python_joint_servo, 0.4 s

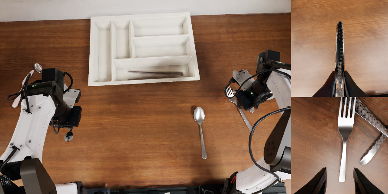R joints -16 102 70 -57 0 -41, 306 -337 71, -1 0 -100, 41 -91 -1, 36. L joints 5 85 61 -65 -1 14, 244 276 104, -4 0 -100, -13 -99 1, 11. Camera 18 28 898, 37 -1 -93, -3 -100 0
right.servo_j([-0.287, 1.786, 1.223, -1.003, 0.001, -0.716])
right.gripper.move(0.036)
left.servo_j([0.093, 1.481, 1.057, -1.139, -0.009, 0.239])
left.gripper.move(0.011)

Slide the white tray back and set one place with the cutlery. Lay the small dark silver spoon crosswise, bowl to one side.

right.gripper.move(0.037)
left.servo_j([-0.167, 1.556, 1.179, -1.150, -0.018, 0.370])
left.gripper.move(0.000)
